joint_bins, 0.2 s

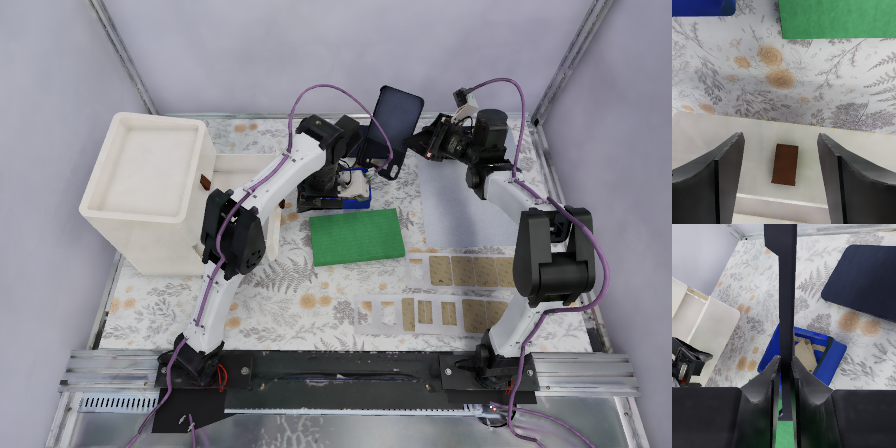R joints 4 101 67 18 -41 30, 475 -149 210, 69 70 -20, 46 -62 -63, 9. L joints -36 129 126 -86 -8 52, 369 99 131, 12 12 -99, -99 -2 -12, 56. Camera -182 7 951, 51 2 -86, 1 -100 -1

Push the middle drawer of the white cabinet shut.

125 124 128 121 132 111 0 134 123 118 131 126 134 164
